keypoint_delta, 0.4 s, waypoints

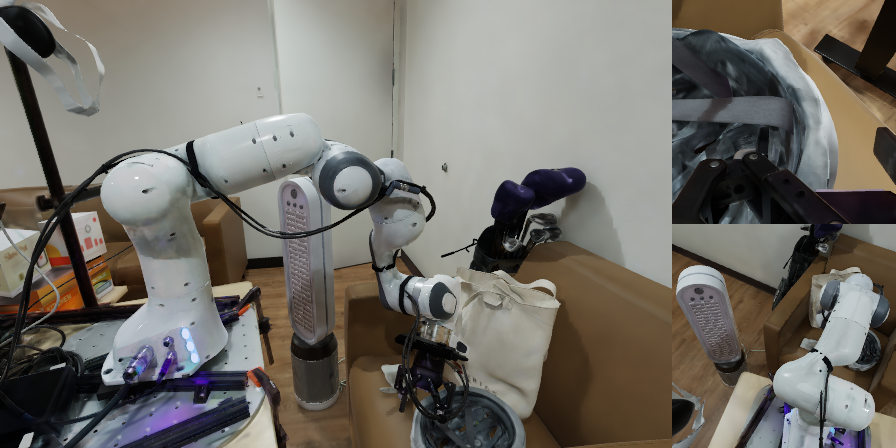R 171 683 609, -33 76 -56, -81 7 58, 75. Camera 563, -1 30 95, 100 4 0

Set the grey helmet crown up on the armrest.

R500503499502501502510505497
